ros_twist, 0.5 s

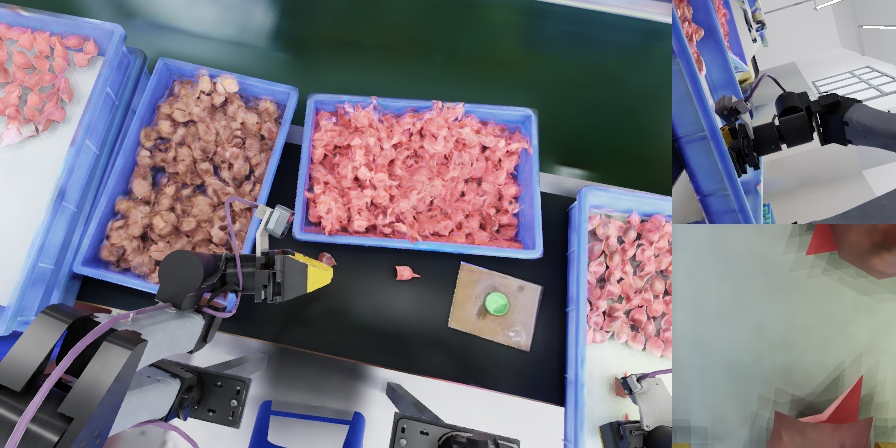R 89 -499 21, 0 2 -100, 29 -96 -1, 44. L 222 34 182, 20 -98 5, -24 0 97, 49. Camera 150 1 772, 24 5 -97, 21 -98 0

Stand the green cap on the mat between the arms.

right_twist: {linear: {x: -0.002, y: 0.002, z: 0.066}, angular: {x: -0.02, y: 0.01, z: 0.10}}
right_gripper: {position: 0.058}
left_twist: {linear: {x: 0.011, y: 0.040, z: 0.003}, angular: {x: 0.00, y: 0.12, z: 0.16}}
left_gripper: {position: 0.050}
